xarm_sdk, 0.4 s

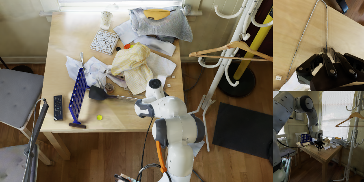R 503 277 15, -2 0 -100, -75 66 1, 20. Camera -254 72 1835, 42 17 -89, 38 -93 0
arm.set_servo_cartesian([503.4, 276.6, 15.4, 179.1, -1.0, -131.4])
arm.set_gripper_position(195)

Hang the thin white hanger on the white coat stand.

arm.set_servo_cartesian([509.2, 277.0, 12.1, 179.7, 0.0, -131.4])
arm.set_gripper_position(197)
